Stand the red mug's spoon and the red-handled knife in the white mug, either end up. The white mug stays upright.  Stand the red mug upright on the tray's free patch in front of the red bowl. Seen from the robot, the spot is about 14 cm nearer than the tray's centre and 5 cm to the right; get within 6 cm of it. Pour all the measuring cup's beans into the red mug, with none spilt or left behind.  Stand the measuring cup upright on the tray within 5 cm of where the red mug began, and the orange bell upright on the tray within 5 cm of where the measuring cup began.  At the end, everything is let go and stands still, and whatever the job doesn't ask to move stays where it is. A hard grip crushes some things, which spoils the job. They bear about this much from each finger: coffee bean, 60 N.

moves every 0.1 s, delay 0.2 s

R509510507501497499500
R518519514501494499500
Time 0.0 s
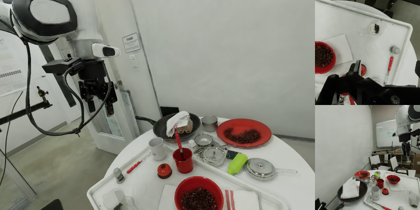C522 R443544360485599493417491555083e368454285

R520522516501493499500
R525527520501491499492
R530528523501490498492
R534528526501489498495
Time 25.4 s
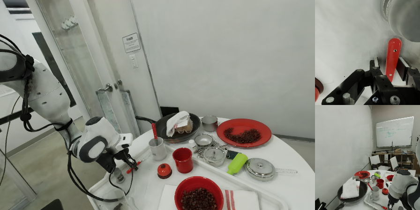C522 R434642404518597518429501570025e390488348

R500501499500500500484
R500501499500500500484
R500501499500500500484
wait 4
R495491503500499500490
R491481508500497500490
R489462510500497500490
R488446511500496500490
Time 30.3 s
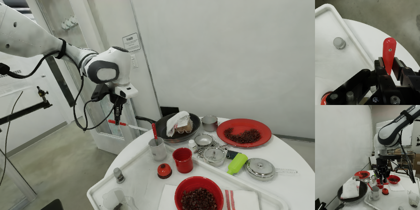C522 R430578417460591511492484598016e388467325

R525481526497520521490
R527481526497520521490
R530482525497520520490
R531483524497519520490
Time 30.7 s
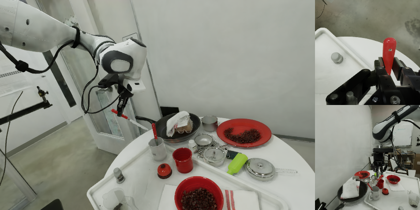C522 R436569420445582517515489598016e394472328

R533488523497519520490
R534492522498519520490
R528514517499514515490
R522533513500509510490
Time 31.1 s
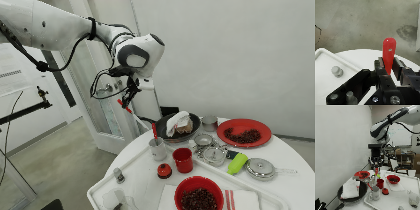C522 R444562423435571526535498594016e402477331

R513534513501505506490
R507540513501503504490
R507543512503502503490
R507534512504502502490
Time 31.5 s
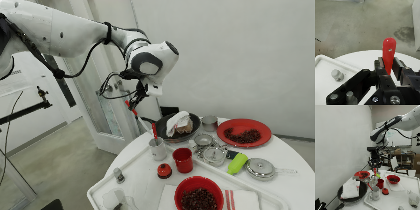C522 R450568422431566530543505590016e408483333

R510539510505502501490
R512543509505502500490
R511536510505502500490
R510538510505502500490
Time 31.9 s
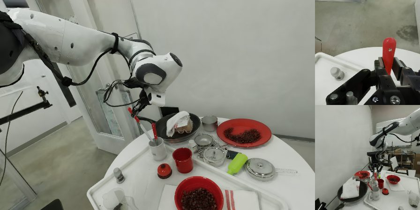C522 R451578421430565529543507590016e411488336

R510537510505502500490
R510537510505501500490
R509529511505501500490
R509526512505502500490
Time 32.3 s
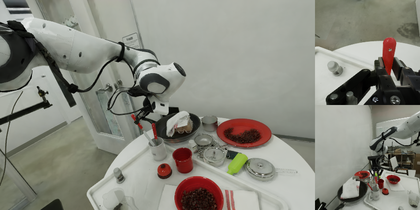C522 R452587420430565528543507590016e413491337

R508524512505502500490
R508523512505502500490
R508522511505502500490
R508521511505502500490
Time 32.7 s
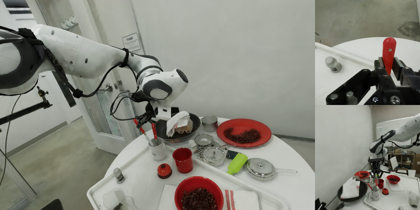C522 R453592420430565528543507590016e414494338

R507520511505502500490
R507519511505502500490
R506519512505502500490
R506517512505502500490
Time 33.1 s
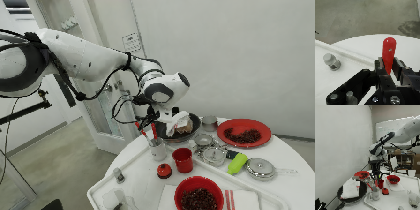C522 R454596419429565528543507590016e415496339

R505514512505502500490
R505512512505502500490
R505510512505502500490
R505510512505502500490
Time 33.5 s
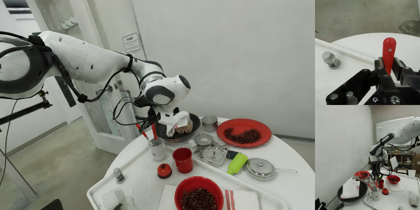C522 R454598419429565528542507590016e416498339

R505510512505502500490
R504509509504502500490
R503507506503501500490
R502503503
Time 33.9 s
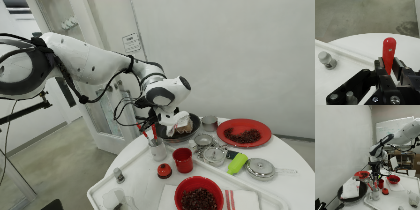C522 R455599421430564530543505590016e417499339

R501500502
hold
hold
hold
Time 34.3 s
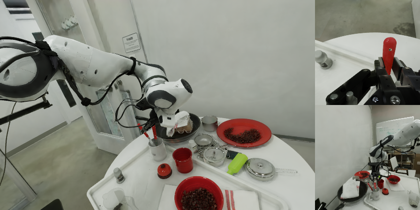C522 R456601422430564532544503590016e418500339

hold
hold
R499500499500500500524
R499500499500500500524
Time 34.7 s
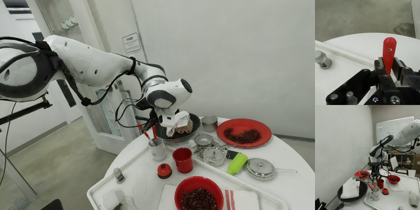C522 R456601422430564532544503590016e418500339

R499500499500500500524
R499500499500501500516
R499500499500501500507
hold
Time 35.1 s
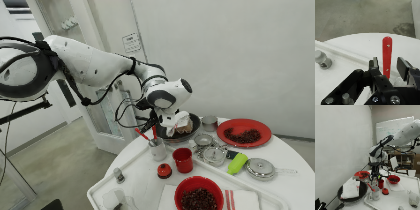C522 R456601422430564532544503590036e418500339

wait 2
R499500498
R499499499
R499498499
R499498499
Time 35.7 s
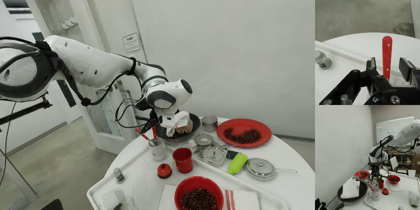C522 R456601422430564533545503589040e418500339

R511488494499500499500
R522478488
R532479479498499495500
R538482471496499491500
R534489470495498490500
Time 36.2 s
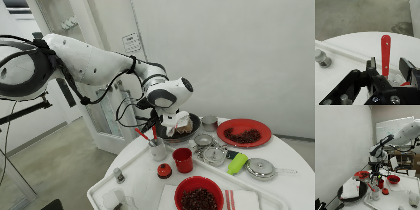C522 R459599421432565534546502589040e418499339

R530503467494497486500
R527515466493498482500
R516517473494498485500
R513519471493498484500
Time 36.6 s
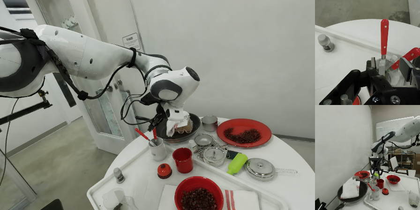C522 R470596413440573533547499588040e418496336

R515520468492497482500
R512515472493497485500
R513516469493497484500
R516517466493498481500
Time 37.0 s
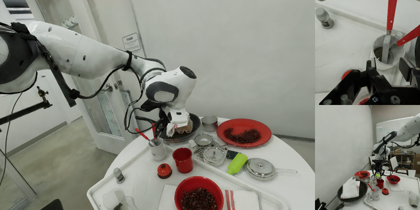C522 R476601407451582530547496588040e415492336

R513513472494498485500
R513514470493498484500
R516516468492498482500
R513512473493497485500
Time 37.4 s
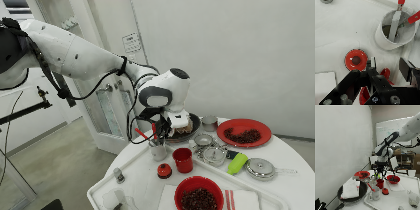C522 R482608399467591525546492588040e410488336

R512513473494497485500
R513512475494497486500
R514511475494498486500
R509507482495497490500
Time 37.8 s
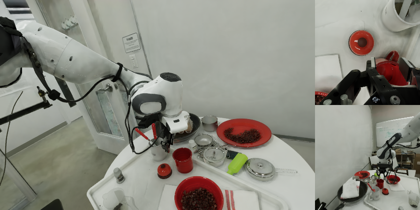C522 R487613392483596520545490589040e407486337

R508505485496497491500
R508503487496497492500
R509503488496497492500
R507502489496497493500
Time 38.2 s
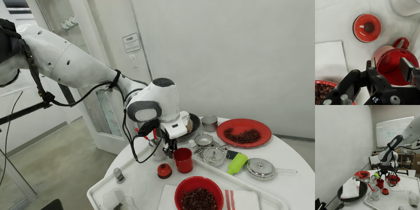C522 R490617386493598517545488589040e405485338

R506502491496497494500
R506501492497497495500
R507501493497497495500
R507502493497497495500
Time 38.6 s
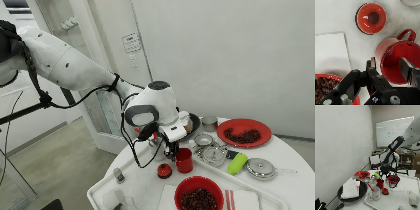C522 R492618383500599515544487589040e404485338

R506501495497497496500
R504500498498497497500
R503499500498497498500
R503498501498497499500
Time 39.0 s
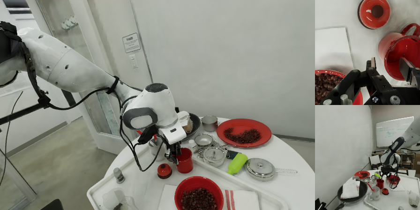C522 R493619381504599513544486589040e403485339

R503498501498497499500
R503498501498497499500
R502498502499497499500
R502498502
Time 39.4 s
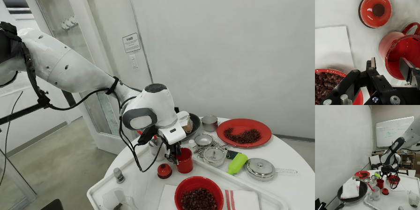C522 R493619380505599513543486589040e403485339

R502499502
R502499502
R502499502
R502499501
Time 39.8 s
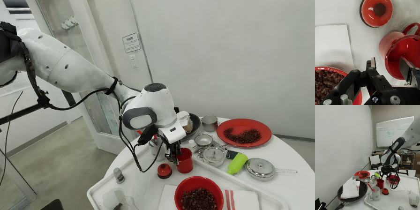C522 R493619380505599512541487590040e403485339

hold
hold
hold
hold
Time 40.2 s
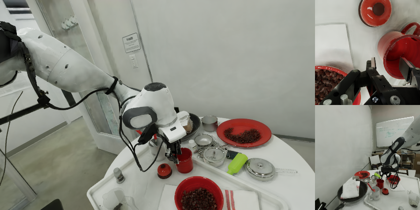C522 R494619381506599512540487591040e403485339

R501509501
R501516502
R502524504
R503531505
R505535507
R506536508
R506528508
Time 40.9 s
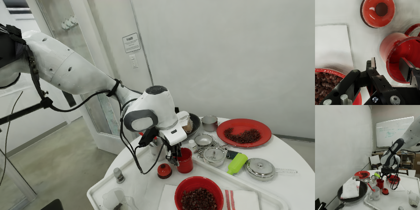C522 R493623380505599511540488591040e404487340

R505519507
R504512507501502500460
R503508507502502500460
R503506506502502500464
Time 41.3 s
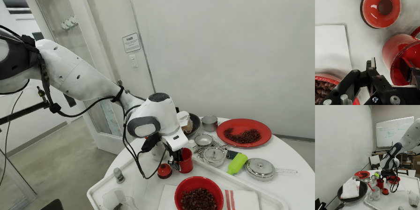C522 R494629381505599510539489591038e407491342

R502507505502502500473
R501507504501501500482
R501506502501501500490
R501506502500500500493
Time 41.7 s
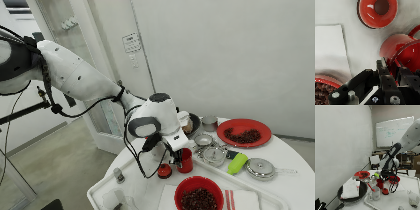C522 R494629382505599511541488591008e407492342

R501506502500500500493
R501506502500500500493
R501506502
R501505502
R501505502
R501506502
R501495502
R501484502
R501468502
R500452502
R499438501
R496431500
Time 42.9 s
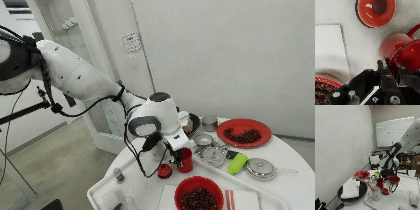C522 R495627382505599512541487590007e406491341

R492447498
R488467494
R485485491498502502493
R486494489497502502493
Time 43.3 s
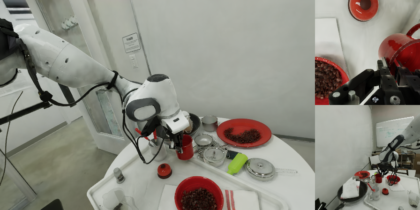C522 R498612385507599514539485591007e403485338

R487496490497501502493
R488495491497501502493
R490493493
R492493496
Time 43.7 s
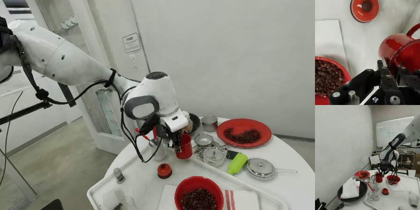C522 R497611384506599513540486591007e402483337

R496494498
R498497499
hold
hold
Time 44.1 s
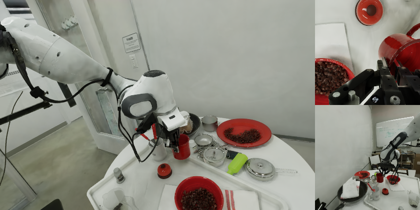C522 R494609382505599511541488590007e401481336

R502502501
R502502501
R502502501
R502502501
R502502501
R502502501
R502502501
R502502501
R502502501
R502502501
R502501502
R502501502
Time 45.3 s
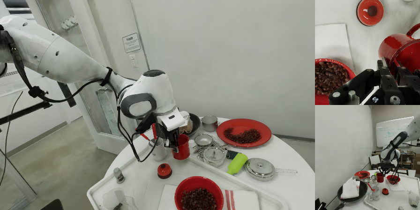C522 R494609382504599511541488590007e401480336

R502500502
R502500502
R502500502
hold
hold
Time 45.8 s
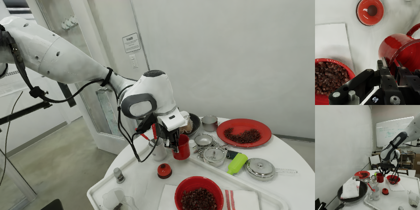C522 R494609382505599511541488590007e401481336

hold
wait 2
R494499486
R488498472
R486497470501499500493
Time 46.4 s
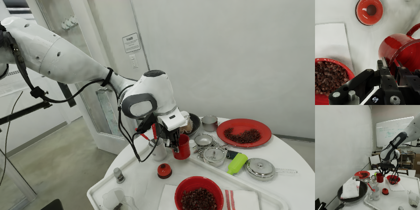C522 R495609382505599511541488590007e401481336

R480494462
R475491457502498499493
R471489453502497500493
R474489463502498500493
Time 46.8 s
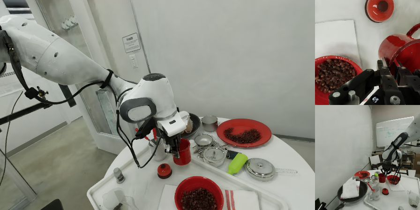C522 R494611375505599510541489590007e401479334

R473488462502497500493
R472489460502497500493
R470490453502497500493
R474491462
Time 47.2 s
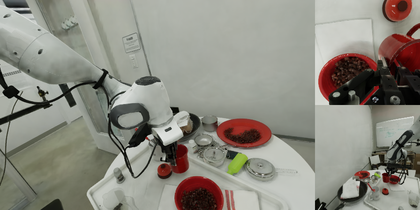C522 R489610365504599511540488591007e399474328

R473490461
R472490460502497499493
R470490455501497499493
R473491464501497500493
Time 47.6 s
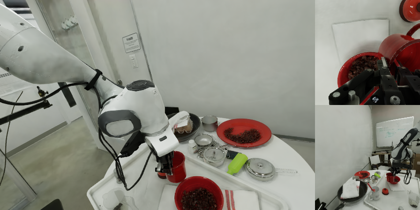C522 R485609354504599511539488591007e397469322

R472491463502497500493
R471491461503497500493
R470491455502497500493
R474492465502498500493
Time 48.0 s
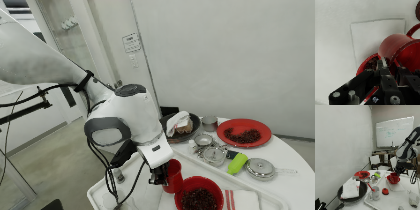C522 R480608343504599510538489592007e395465316

R472492465503498500493
R471492464503497499493
R469493458503497499493
R473494468503497500493
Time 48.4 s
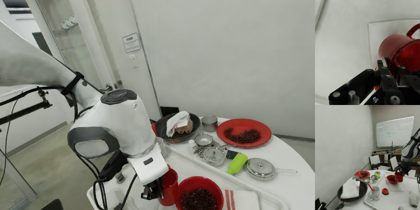C522 R476607332504599510537489592007e394462308

R471498468504497500493
R471503468504497500493
R470509463503497500493
R472521466503497500493
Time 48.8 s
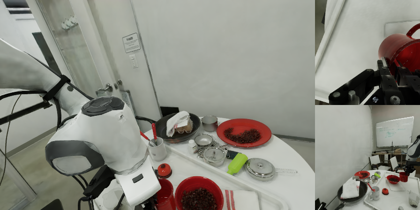C522 R471606322504599510535489593007e392459300

R475531472503498499493
R480536478502498499493
R486532483
R490532486497498500493
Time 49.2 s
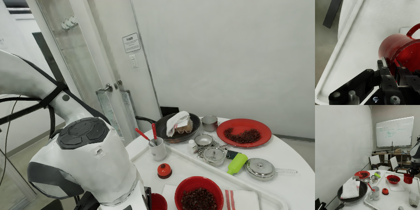C522 R466611313503599514534485593007e392459299

R496529491
R499527494
R501524494
R501521493
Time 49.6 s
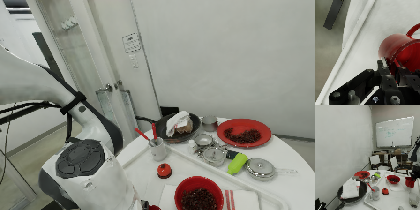C522 R462620311502599514533486593007e398463306

R501517493
R500514493
R500513493
R499512493
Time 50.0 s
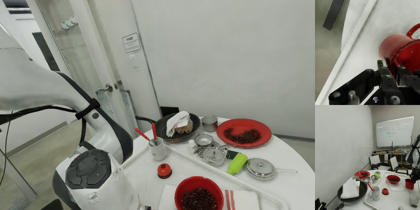C522 R463625311502599514532486594007e402466311

R499512493
R499509493
R499506492
R499503492
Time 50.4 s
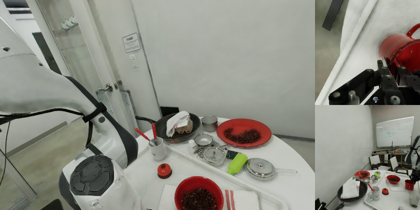C522 R463629311502599514532486594007e405469313

R499501493
R498501493
R498501493
R497501494
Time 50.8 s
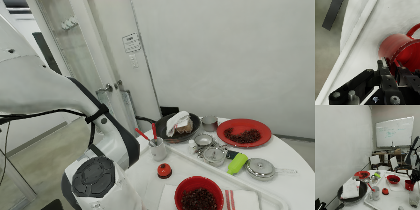C522 R463629311502599514532486594007e406469314

R497501495
R496501496
R496501497
R496501498
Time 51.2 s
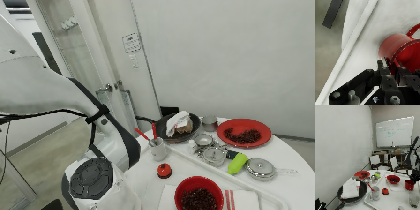C522 R464629310504599513532486594007e406470314

R496501498
R496501498
R496501498500500500536
R497501499500500500536
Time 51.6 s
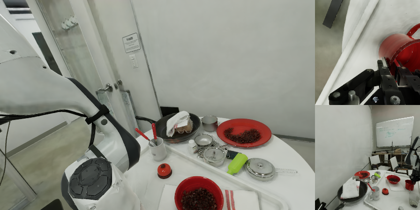C522 R463629309504599513532487594007e406470314

R498500500500500500534
R502499502501500500525
R505498503501500499517
R505498503501500499508
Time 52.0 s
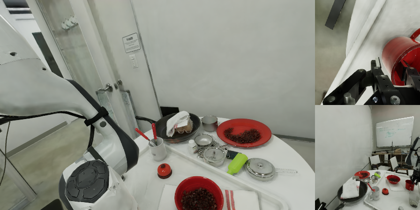C522 R461630308503599512532488594031e406470314

R505498503
R505498503
R504498503
R503498502
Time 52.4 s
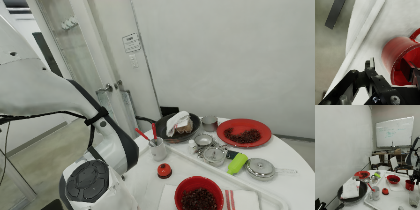C522 R462630308503599512532487594043e406470314

hold
hold
hold
R498483498
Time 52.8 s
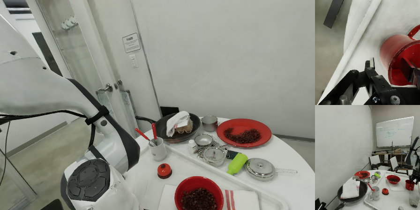C522 R463630309504599513532487594043e406469314

R498466496
R493455503501500506500
R484449514503501512500
R475463531506501519500
R470479539506501524500
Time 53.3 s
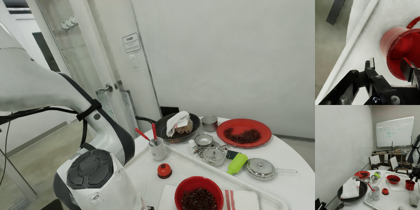C522 R466623307502599511531489595043e402466310

R471494541504501527500
R478502538501500528500
R483507536499499528500
R485511534498498529500
